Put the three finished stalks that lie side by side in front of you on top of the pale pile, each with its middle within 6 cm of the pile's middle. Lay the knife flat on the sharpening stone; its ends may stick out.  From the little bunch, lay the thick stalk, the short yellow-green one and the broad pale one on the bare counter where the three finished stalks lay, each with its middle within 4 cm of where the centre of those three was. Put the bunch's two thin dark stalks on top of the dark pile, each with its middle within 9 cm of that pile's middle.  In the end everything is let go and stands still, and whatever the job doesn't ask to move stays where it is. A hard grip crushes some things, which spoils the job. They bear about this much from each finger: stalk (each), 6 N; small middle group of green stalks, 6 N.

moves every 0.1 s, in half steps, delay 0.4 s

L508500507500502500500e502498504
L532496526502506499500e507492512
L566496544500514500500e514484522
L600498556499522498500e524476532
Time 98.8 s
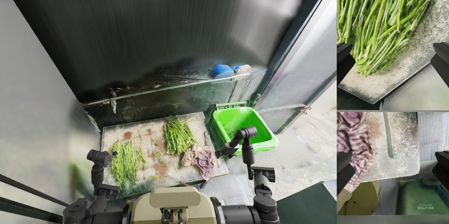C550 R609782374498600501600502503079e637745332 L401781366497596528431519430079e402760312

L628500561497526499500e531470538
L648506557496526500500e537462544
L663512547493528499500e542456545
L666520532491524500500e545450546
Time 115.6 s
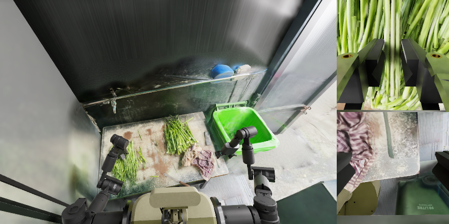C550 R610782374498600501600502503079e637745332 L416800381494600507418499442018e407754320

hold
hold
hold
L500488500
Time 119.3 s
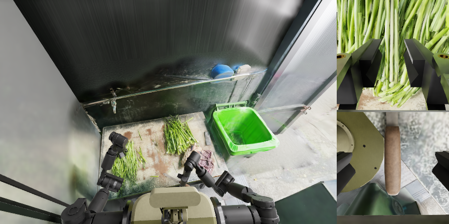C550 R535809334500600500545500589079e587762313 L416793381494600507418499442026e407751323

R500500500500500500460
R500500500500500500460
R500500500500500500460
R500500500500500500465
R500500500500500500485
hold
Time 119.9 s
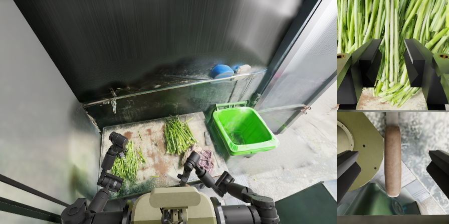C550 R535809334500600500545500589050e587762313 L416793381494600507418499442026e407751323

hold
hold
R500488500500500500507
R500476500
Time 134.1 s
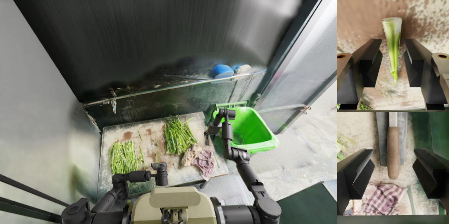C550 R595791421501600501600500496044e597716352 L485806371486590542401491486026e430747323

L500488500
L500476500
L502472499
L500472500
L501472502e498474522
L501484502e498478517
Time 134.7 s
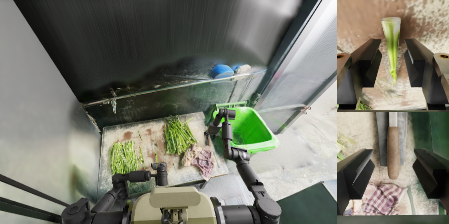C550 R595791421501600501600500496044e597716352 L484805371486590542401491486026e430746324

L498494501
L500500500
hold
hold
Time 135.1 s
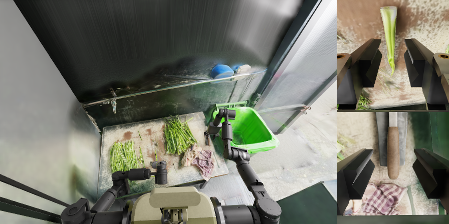C550 R595791421501600501600500496044e597716352 L484799372486590542401491486026e430743326

L489502497e489508497
L462508493501498497500e462526488
L428512488503496494500e428546475
L404512481505494493500e407556461
L394508475507492492500e404554451
L402504477506492494500e416542452
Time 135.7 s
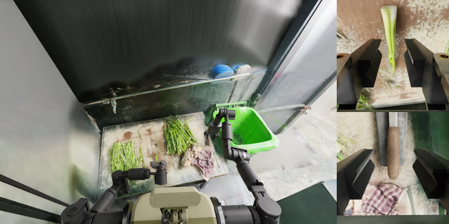C550 R595791421501600501600500496044e597716352 L482799371487590542401492486026e425745325

L434500483505494497500e446526467
L474502494e480508488
L495502498
hold
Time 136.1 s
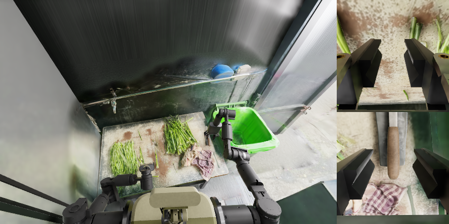C550 R595791421501600501600500496044e597716352 L461801366490588546402499481026e410754318

hold
hold
L504516507e498504496
L506542520499504498500e492512484
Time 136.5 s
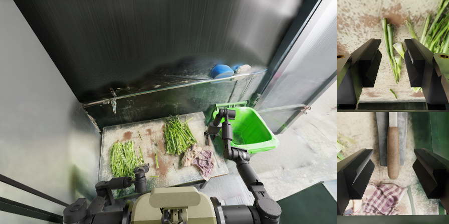C550 R595791421501600501600500496044e597716352 L457801366489588547402499479026e404757314

L502548521e487514480
L498526510e494506489
L500506500
hold
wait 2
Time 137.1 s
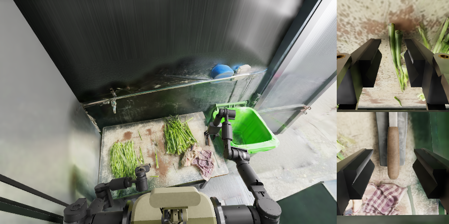C550 R595791421501600501600500496044e597716352 L458808369491588546402500481026e404758312

L500500500500500500488
L500498500500500500488
L498500501500500500491
L501500502
hold
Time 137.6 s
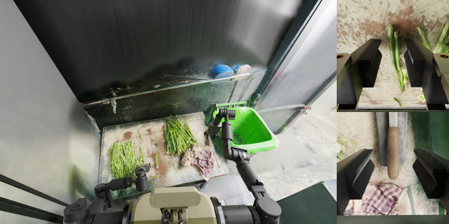C550 R595791421501600501600500496044e597716352 L458808369491588546402500481024e403759312

hold
L500488500
L500476500
L500472500
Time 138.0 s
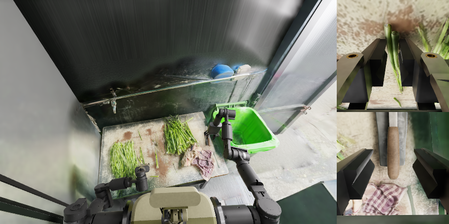C550 R595791421501600501600500496044e597716352 L458808369491588547402500481013e403758312

L500472500
L500472500
L501474502e518502500
L501472502e520504499
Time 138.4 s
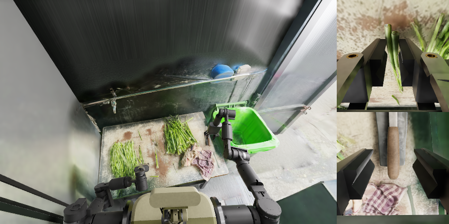C550 R595791421501600501600500496044e597716352 L457805369491588546402500481013e404758313

L502474499
L500472500
L500472500
L500472500
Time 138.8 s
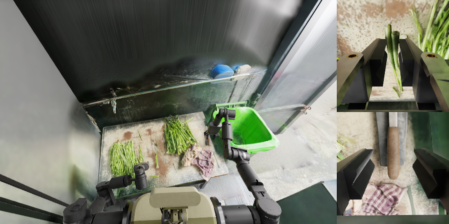C550 R595791421501600501600500496044e597716352 L457799369491588546402500481013e406757315

L501474502
L501486502e517504498
L502496499e512508493
hold
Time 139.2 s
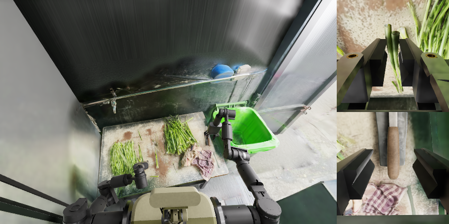C550 R595791421501600501600500496044e597716352 L457793369491588546402500481013e409756316

hold
hold
L506500506500502500500e502498504
L524502519500508500500e509492509
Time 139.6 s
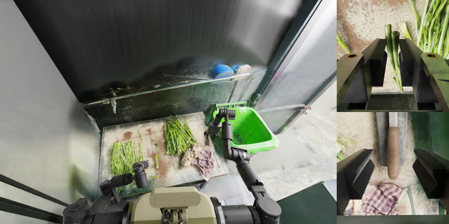C550 R595791421501600501600500496044e597716352 L458791369491588547402500481013e411756316

L547504536500514500500e520486516
L568504552500518500500e528480523
L587502565502524499500e536472529
L596500574504528498500e538468529
L601498580505528497500e543464529
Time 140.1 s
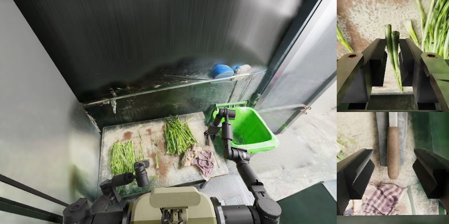C550 R595791421501600501600500496044e597716352 L462792373493588547401499487013e413754318

L604492585505528497500e547460529
L602488586507528496500e549456528
L597484584510526497500e547456525
L587480578510524497500e544456519
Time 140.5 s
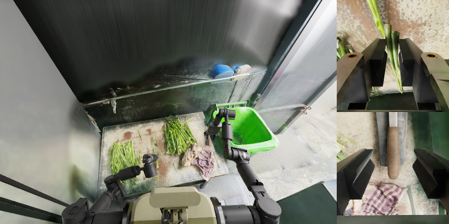C550 R595791421501600501600500496044e597716352 L482792388504587549400500507013e421748323

L580476573512524496500e541458517
L564476565512520496500e536464512
L551476554510514497500e532468508
L537480539506510499500e524474507
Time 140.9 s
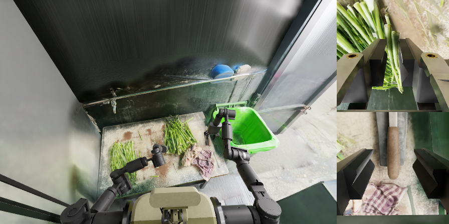C550 R595791421501600501600500496044e597716352 L503790406515584552404501527013e430740328

L520488521504506500500e514486504
L508494507e504496500
hold
hold
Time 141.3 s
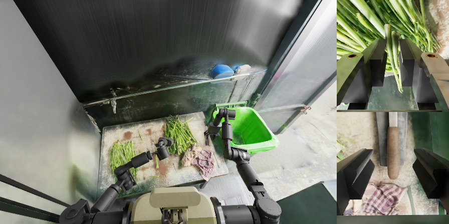C550 R595791421501600501600500496044e597716352 L513786418523580555408500538013e436734331

hold
hold
L500514500e502508495
L500542500e504522486
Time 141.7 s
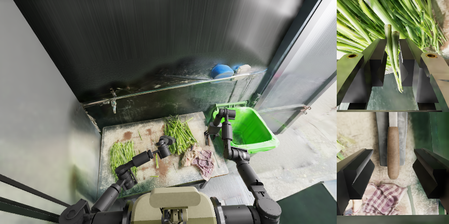C550 R595791421501600501600500496044e597716352 L515785418524580556408500539013e438733330

L499548498e505524484
L499526498e504512491
L502506499
hold
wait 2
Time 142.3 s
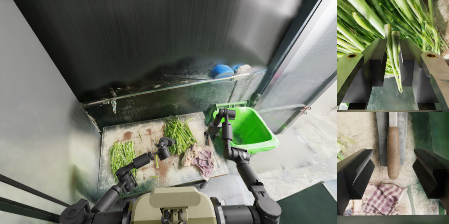C550 R595791421501600501600500496044e597716352 L514792418524580556408500539013e438735329

L500500500500500500511
L500500500500500500511
L500500500500500500509
hold
hold
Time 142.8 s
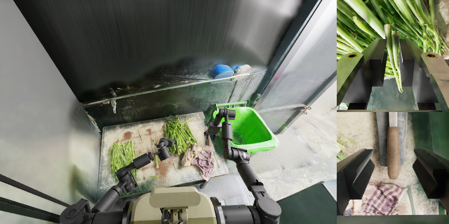C550 R595791421501600501600500496044e597716352 L515792419524580556408500539015e438736329

hold
hold
L500488500
L500476500
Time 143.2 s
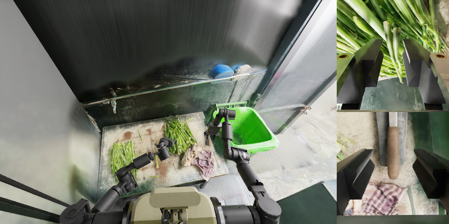C550 R595791421501600501600500496044e597716352 L515792419524580556408500539022e438735329

L500472500
L500470500e485468524
L498470501e482464526
L497482504
L498496501
hold
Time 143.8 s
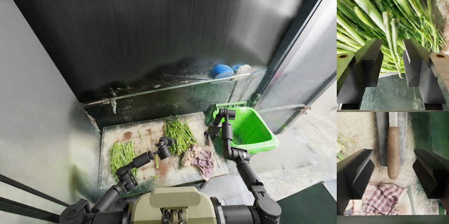C550 R595791421501600501600500496044e597716352 L516787418524580556408501539022e438733330

hold
L494506497498498501500e499502498
L480516484494492501500e495512496
L462530466492482502500e490526490
